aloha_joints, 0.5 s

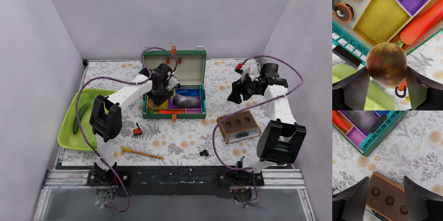R joints -13 85 71 -47 -44 -42, 344 -281 191, 49 59 -64, 69 -71 -12, 54. L joints -35 113 98 -58 -6 17, 358 92 127, 31 -8 -95, -74 -64 -19, 56. Camera -209 11 972, 51 3 -86, 1 -100 -3
[-0.607, 1.971, 1.712, -1.007, -0.106, 0.300, 0.60, -0.232, 1.491, 1.245, -0.817, -0.770, -0.730, 0.58]

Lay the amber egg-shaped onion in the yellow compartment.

[-0.578, 2.134, 1.912, -1.041, -0.100, 0.341, 0.16, -0.232, 1.491, 1.245, -0.817, -0.770, -0.730, 0.58]
